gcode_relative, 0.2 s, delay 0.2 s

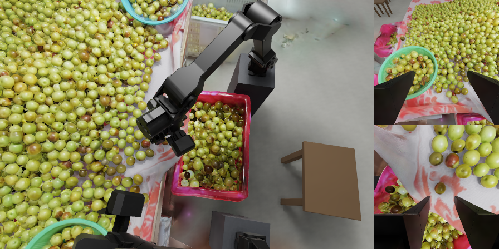R 288 25 69, 19 15 -97, 65 -76 1, 40. L 356 307 276, 77 -1 -64, -2 -100 0, 86. Camera 195 212 735, 5 -32 -94, -99 -16 0

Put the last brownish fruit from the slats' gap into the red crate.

T1 G91 G1 X3.3 Y3.2 Z-18.8 A-0.6 B0.0 C0.0 S39.5
T2 G91 G1 X0.0 Y0.0 Z0.0 A0.0 B0.0 C0.0 S86.0
